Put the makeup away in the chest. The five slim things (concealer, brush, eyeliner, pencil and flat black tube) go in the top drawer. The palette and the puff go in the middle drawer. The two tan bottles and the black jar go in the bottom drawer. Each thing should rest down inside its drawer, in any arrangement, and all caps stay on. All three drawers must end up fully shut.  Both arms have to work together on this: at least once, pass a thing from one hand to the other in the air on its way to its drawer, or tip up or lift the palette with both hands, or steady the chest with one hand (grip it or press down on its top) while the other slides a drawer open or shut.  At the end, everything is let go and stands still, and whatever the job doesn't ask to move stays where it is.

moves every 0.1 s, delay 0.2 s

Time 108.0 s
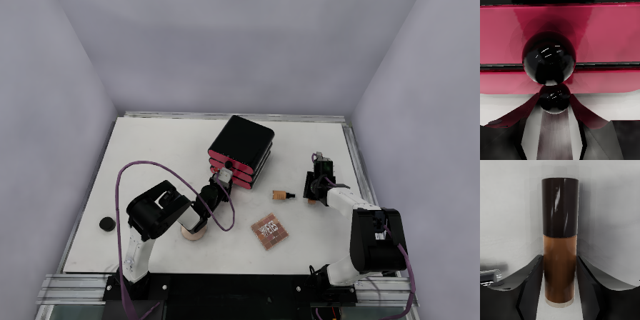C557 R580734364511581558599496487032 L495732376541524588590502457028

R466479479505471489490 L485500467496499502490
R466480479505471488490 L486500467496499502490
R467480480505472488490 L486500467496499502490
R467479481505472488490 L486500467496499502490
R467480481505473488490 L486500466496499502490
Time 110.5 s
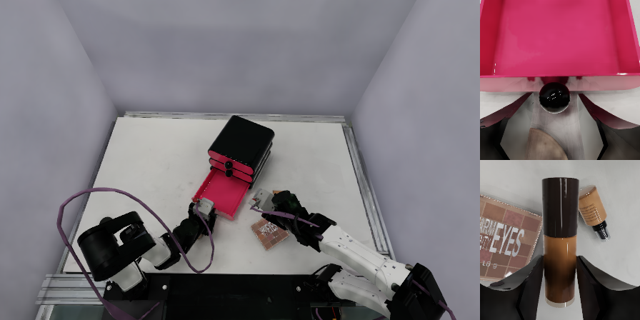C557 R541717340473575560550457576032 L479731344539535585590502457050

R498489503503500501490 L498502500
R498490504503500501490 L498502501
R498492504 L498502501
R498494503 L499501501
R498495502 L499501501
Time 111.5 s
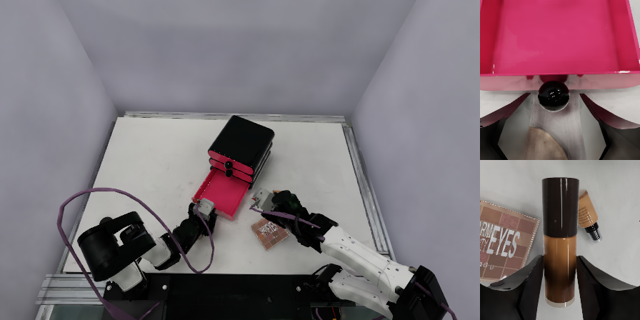C557 R541714340473573563549454574032 L479732343539535585590502457051

L501498500
hold
hold
L500498501
L500498501
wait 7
R493495502 L493488493
R486491505 L486477485
R479486508 L479469478
R474490512 L471474478498500502500
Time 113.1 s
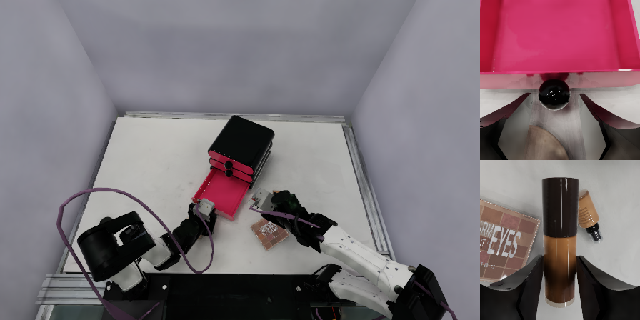C557 R539714341472573562548454575032 L478729342540534585590501457051

R472496513500503500490 L463491477494500507500
R482502509499504500490 L466514481490500511500
R479503512500505501490 L462527483487499514500
R475500515501505502490 L461533484485500514500
R466499520502504503490 L455532485482497513505
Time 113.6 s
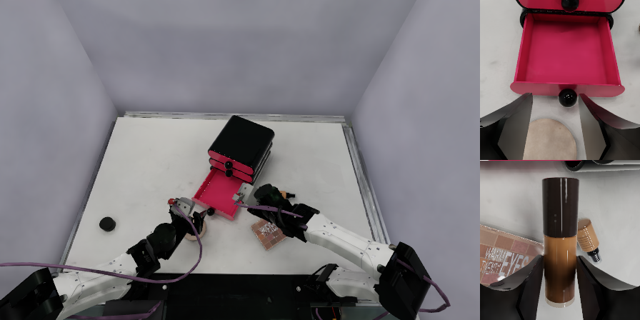C557 R529713344472575560545455577032 L470710339540521589592495460051

R461501521502504503490 L454525486482494509505
R463502521503504503490 L457527485479494509507
R463501521503504503490 L459528485476493508500
R463501521503504503490 L460517488478493505507
R464502521502504503490 L463510489480493503505
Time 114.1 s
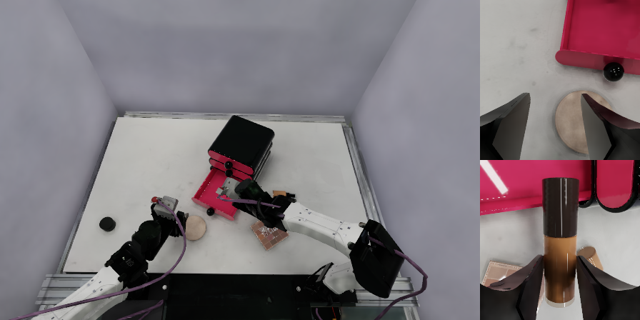C557 R516715350473575560545455577032 L452716337525536590596498473057

R464502521502504503490 L464508489481494502507
R465503521502504502490 L467508489482495501500
R465504520502504502490 L467506491483495500507
R465504520502504502490 L468506492483496500500
R467505521501504502490 L469506494483496499507
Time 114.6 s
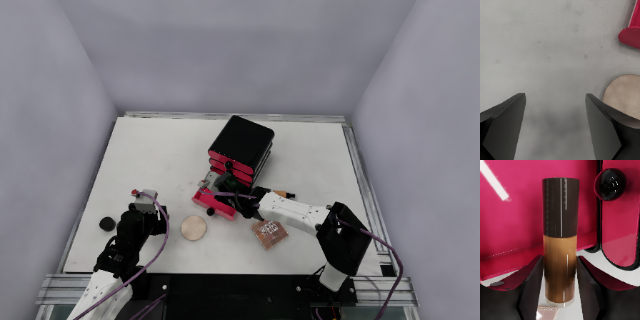C557 R500718358472574561546455577032 L432720336506554584600497495066

R468506522501504501490 L470504495485496499500
R481506521501504501490 L470502497486496499507
R494507518500504499490 L469501499487496499500
R515509512500504499490 L467499500488495499506
R527508512500503499490 L466499501488495499500
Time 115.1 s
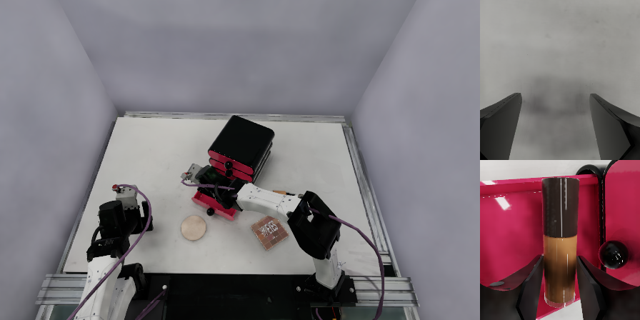C557 R486721366471573562547455576032 L414724334491571570599499514077

R535515510500503500490 L465499501488495499500
R540522507 L465499502489494499500
R529511504 L477497503493498499500
R514500504502500504490 L480497503496501499500
R504491505504500506490 L480496503499503499500
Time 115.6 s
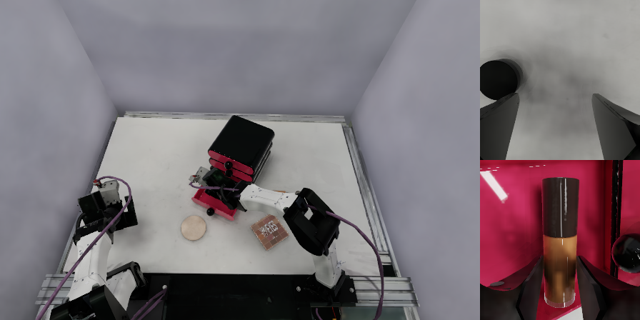C557 R495731367476576560547455576032 L400726333482580557596502528079

R505493504503500505490 L478495504500504499500
R507495502502501503490 L485495506501505498500
R508494502501501503490 L490494509502506499500
R507493501 L491491511504507499500
R509495501 L489491511504506499500
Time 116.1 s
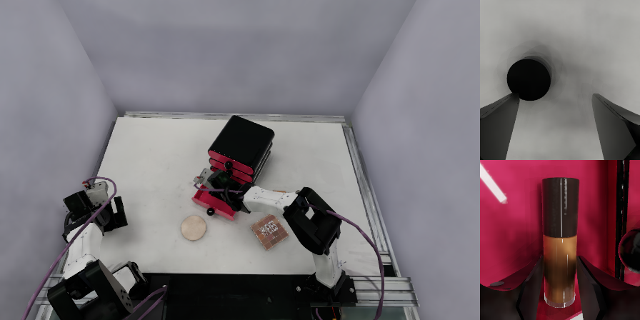C557 R496733368474574562547454575032 L391728331480583551595503531079

R509495500 L489491510504505499500
R509495500 L490491511503505499500
R508495500 L492492511503505499500
R508495500 L491492511503505499500
R509495500 L493493510503505498500
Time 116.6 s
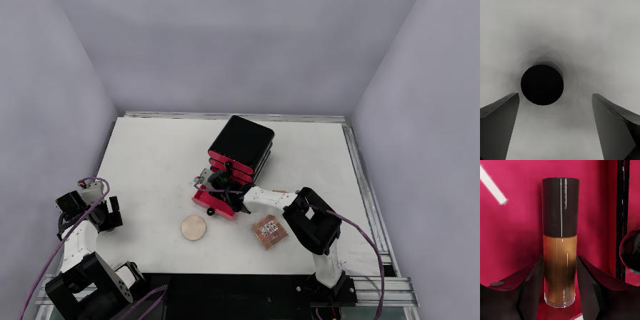C557 R496733368473574562548454575032 L387728332481583552595503530079

R509496500 L495492510504504498500
R509495500 L498492510504504498500
R509495500 L500492510504504499500
R508495499 L501492509503504499500
R506496501 L501492509503504499500
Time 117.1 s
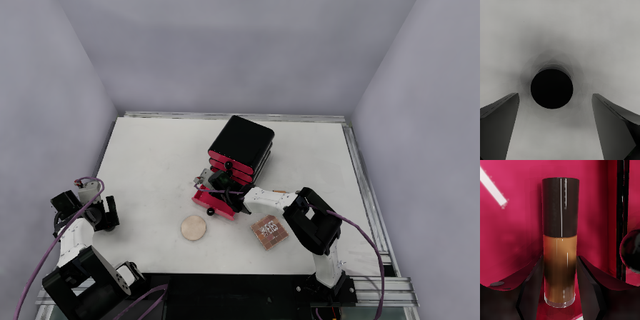C557 R496733368473573562548454575032 L385728332481583552596503529079

R502496501 L501493509503504498500
R500498501 L501494508503504498500
L502497505502503498500
L503500501
L502501499
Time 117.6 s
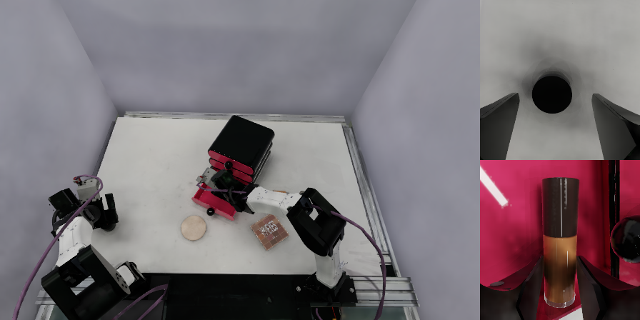C557 R498732368473573562549455575032 L384726334483582555596502527079

L501501498
L500501498
L500501498
L501501498
L501501498
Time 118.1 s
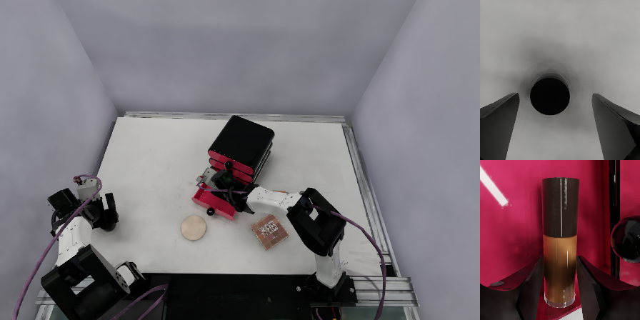C557 R498732368473573562549455575032 L385725335484581556597501525079

hold
R500500500500500500514
R500500500500500499513
R500500500500500500512
hold
hold
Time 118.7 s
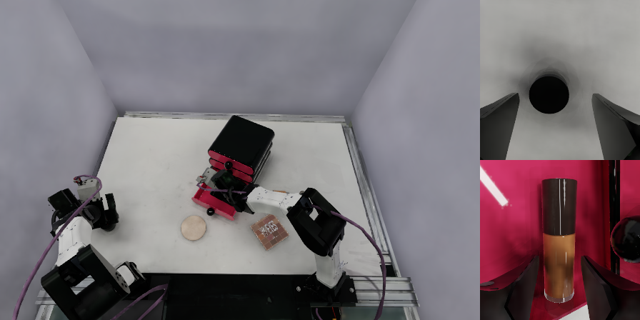C557 R498732368472573562549455575043 L385726334485582556597501525079

hold
hold
hold
hold
hold
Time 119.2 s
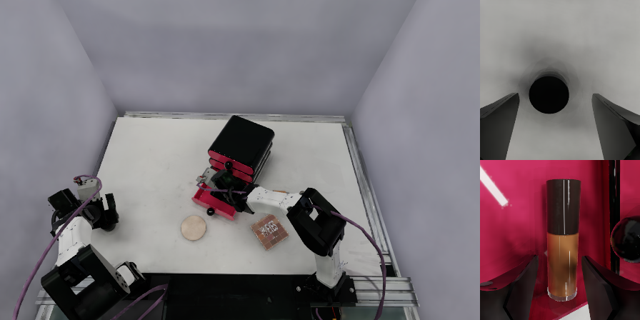C557 R498732368472573562549455575044 L385726334485582556597501525079

hold
R499487493
R498473486
R499461479
R499467482
R505471478
R515478474498501497500
R519486475498502496500
R527489471495496497507
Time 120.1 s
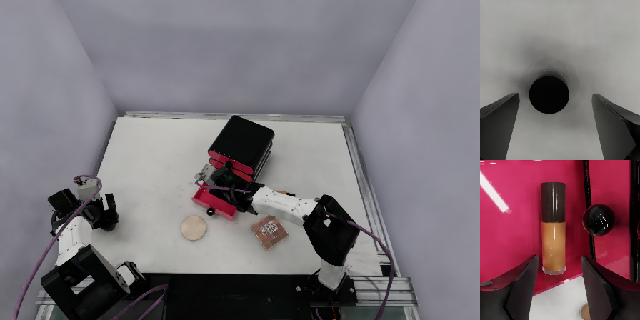C557 R497719364469571564549455574044 L385726334485582556597501525079

R532496469492491497507
R540503468489484496511
R541504471487478497506
R544509479486475498509
R543516481484471499506
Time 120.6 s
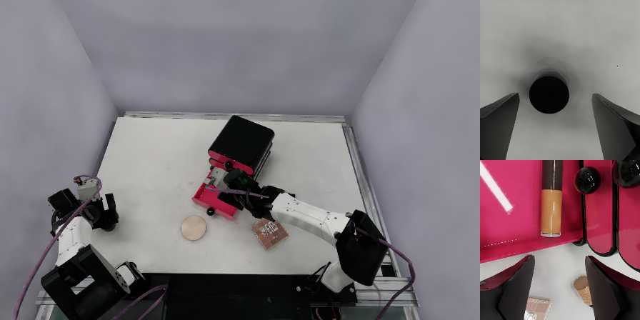C557 R508708355462572559544458580055 L385726334485582556597501525079

R539526486483469499510 L498507498
R536533489482467499506 L496514495
R531535493483467500509 L495521494
R528537494483468501505 L497528494499500500500
R514532490486474501500 L501524497
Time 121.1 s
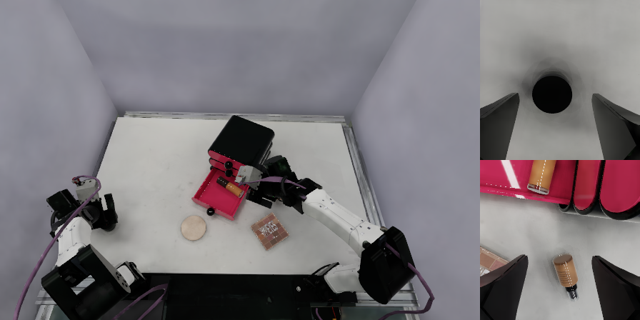C557 R525709357450576542526467591066 L384726334483581556596501527079

R510527493489481502500 L501520500
R507518497493487503500 L500516502
R509516502494491503500 L500517501
R508516502493494502500 L502516499
R506516500493495502500 L502512500
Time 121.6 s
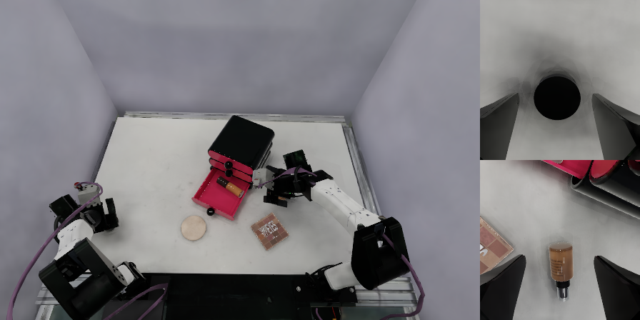C557 R534716359444579525507474596070 L383732332483582555596502528079

R503514499493495502500 L502510500
R503514499493496502500 L502510500
R503514499493496502500 L504511499
R503514498493497502500 L504511498
R502514497493497502500 L504511498
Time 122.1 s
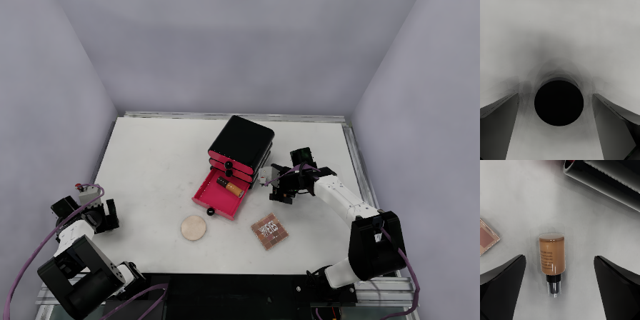C557 R539719362443579524505474596070 L382734333482581555596502528079

R502514497493497503500 L504511498
R501514497493497503500 L505511498
R499512496493497503500 L505510498
R497511495493497503500 L505510498
R495510494493497503500 L505509498
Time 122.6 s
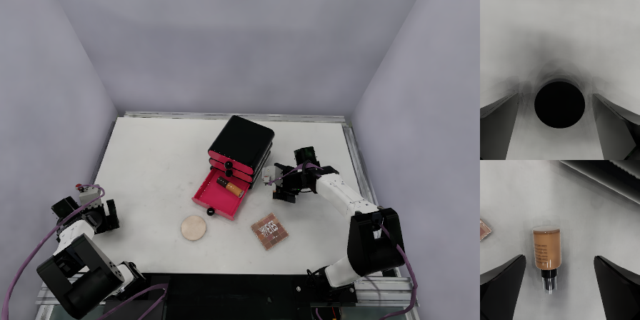C557 R542720364443579524505474597070 L382735333482581555596502528079

R495510494493497503500 L505509498
R495510493492498502500 L505508498
R495510493492498502500 L503504500
R496509493493498502500
R497506493495499502500 L501499502
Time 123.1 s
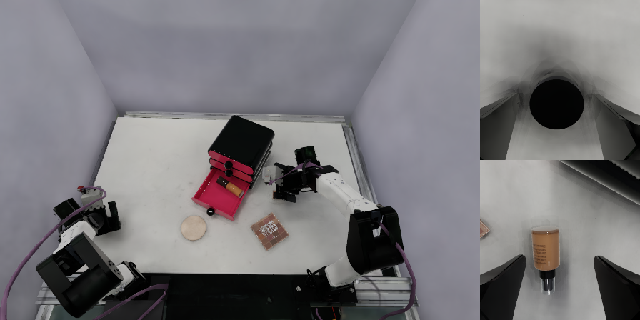C557 R541721364443579522503475597070 L383737332483582554596502527079

R498502495497499501500
hold
hold
hold
hold
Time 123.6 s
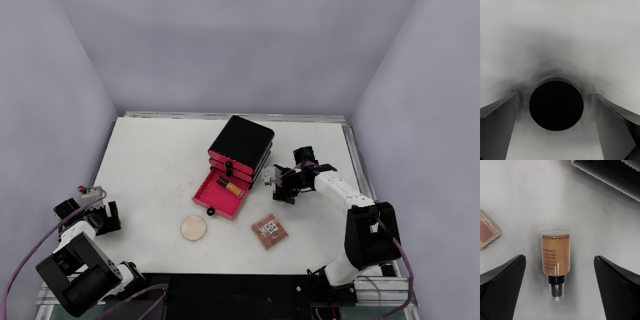C557 R540723362441579517502481598070 L383737332483582555596502527079

hold
hold
L500500499500500500460
L500500499500500500460
L500500500500500500460
L500500499499500500460
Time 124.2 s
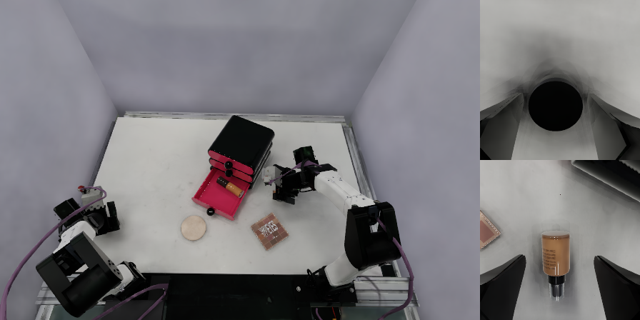C557 R540723362441579517502481598070 L383737332484582555596501526058

L500500499499500500460
L500500499499500500460
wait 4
L507487502
L514474504
L520462505
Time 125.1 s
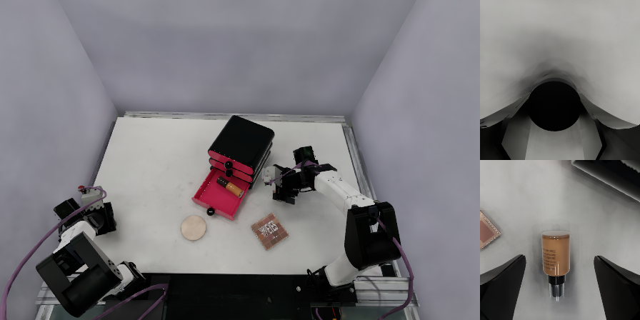C557 R540723362441579517502481598070 L383737332484582555596501526047

L512464508
L513464510501496501490
L519470508500494500490
L521473508499494499490
L524471511500493500490
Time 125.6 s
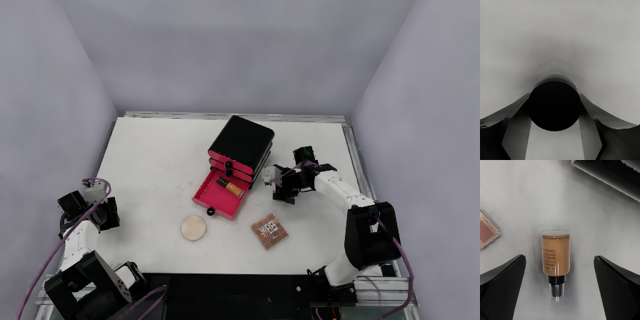C557 R540723362441579517502481598070 L391728334486582555597502523047

L524471512500490501490
L530475514500489501490
L533477515501488501490
L532479515501486501490
L531481516501485501490
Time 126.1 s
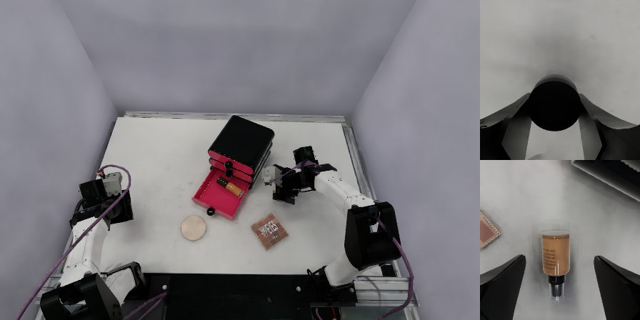C557 R540723362441579517502481598070 L405721337487585552598501522047

L531482518502484501490
L531485519502484501490
L532487519502484501490
L532487520503484501490
L532487522504484501490
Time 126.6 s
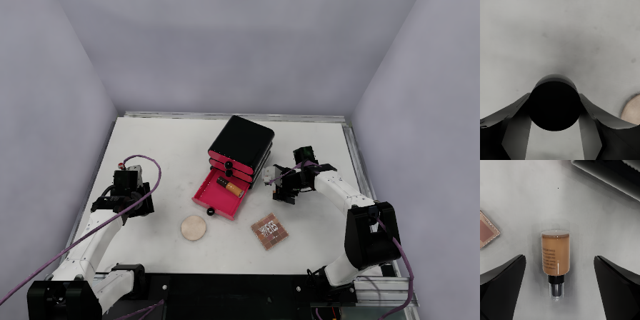C557 R540723362441579517502481598070 L421718341485587548596502526047

L533487522504485501490
L534488522504485501490
L535489522504485501490
L535490522504486501490
L535491522504486501490
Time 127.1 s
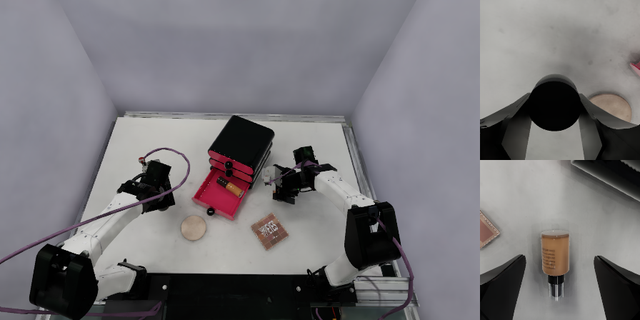C557 R540723362441579517502481598070 L439718346482588543594503534047

L535491522504486501490
L536491521504487502490
L536492521504487502490
L536493520504488502490
L536495521504488502490
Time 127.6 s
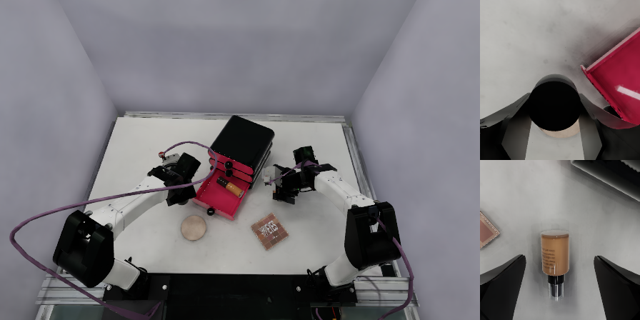C557 R540723362441579517502481598070 L454718351479589540591503541047

L535495521504488502490
L534497522504489502490
L533499523503489502490
R502507501 L526506523503490502490
R503514502500499500500 L519513523503490503490
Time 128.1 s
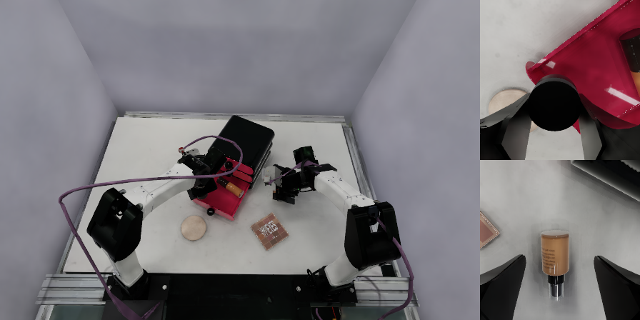C557 R540723362441579517502481598070 L472719359477590536587503548047

R502514502 L508510516503492503490
R503516499500498500500 L502511513504494503490
R503516497 L499510512505495503490
R503517495 L499510513506496502490
R503519493 L499514514506496502490
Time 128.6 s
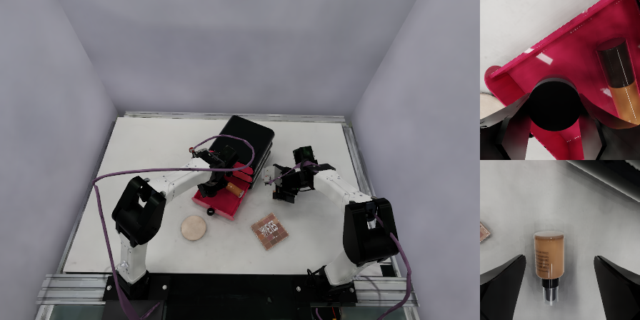C557 R541725364441579518502479598070 L477726362474591532584505553047

R502516492497499501500 L497511512506497502490
R501516492 L496510509505497503490
R501516491 L495510507505497503490
R500517490497499501500 L495510507504497503490
R500518489497499501500 L493511507504497504490
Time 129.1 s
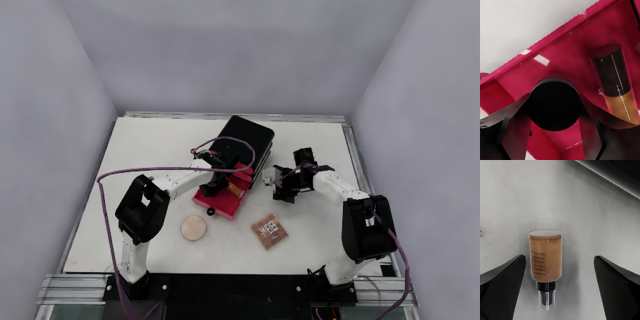C557 R542728366441579519501478597070 L478729364475591533584503554047

R500517491497499501500 L493511507504497504490
R500517491497499501500 L494511506504497504490
R500514491497499501500 L494508505504497504490
R500512490497499501500 L494505505504497504490
R500509489497500501500 L493503506504497504490
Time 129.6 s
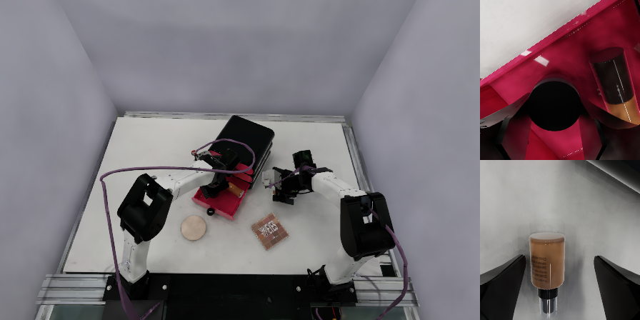C557 R542732366441579518501478597070 L478733365475591534584503554047

R500509489497500501500 L493503506504497504490
R500509489497500501500 L492503505504497504490
R500508489496500501500 L493503505504497504490
R500506490497500501500 L493502504504497503490
R500502494 L495501504503498502490
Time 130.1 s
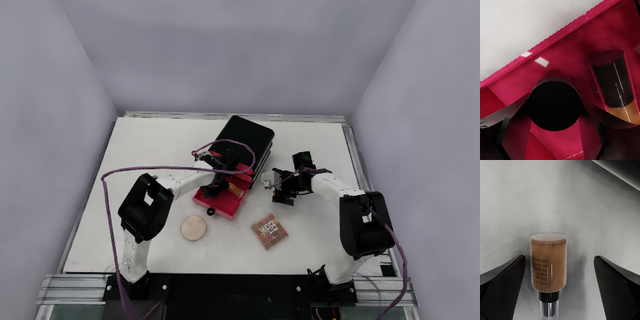C557 R542734364442579518500478598070 L478733365474590534584503554047

R499501496 L497500502
R499499498 L499499502
R499498500
R499498500
hold
